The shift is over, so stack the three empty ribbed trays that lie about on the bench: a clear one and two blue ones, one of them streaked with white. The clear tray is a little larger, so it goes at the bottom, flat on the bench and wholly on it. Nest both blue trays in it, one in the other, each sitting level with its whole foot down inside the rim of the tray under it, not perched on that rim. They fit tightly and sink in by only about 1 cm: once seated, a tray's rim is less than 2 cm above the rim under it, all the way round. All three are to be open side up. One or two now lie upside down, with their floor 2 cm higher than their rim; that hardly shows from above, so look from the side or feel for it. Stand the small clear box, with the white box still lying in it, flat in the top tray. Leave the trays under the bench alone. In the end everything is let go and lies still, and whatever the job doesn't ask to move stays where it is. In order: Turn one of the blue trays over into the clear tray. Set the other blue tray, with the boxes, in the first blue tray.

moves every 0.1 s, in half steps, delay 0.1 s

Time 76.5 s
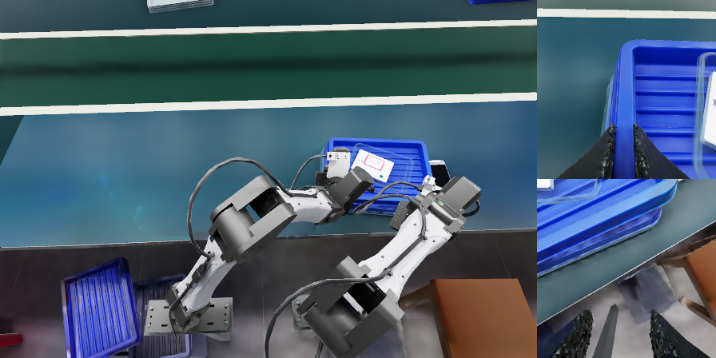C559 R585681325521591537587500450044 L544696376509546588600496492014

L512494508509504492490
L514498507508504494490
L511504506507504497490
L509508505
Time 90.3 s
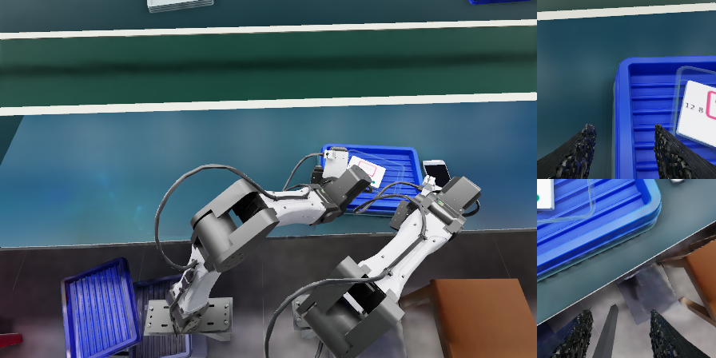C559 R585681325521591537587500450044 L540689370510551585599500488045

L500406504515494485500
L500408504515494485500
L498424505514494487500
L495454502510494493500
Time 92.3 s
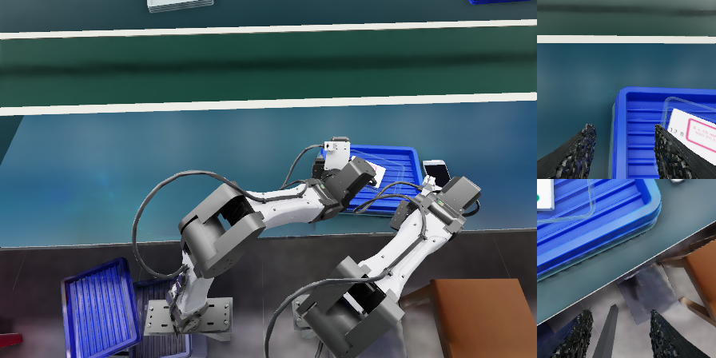C559 R585681325521591537587500450044 L540676370510544589599494491045

L500506500
L500506500
L500506500
L500506500
L502506499
done
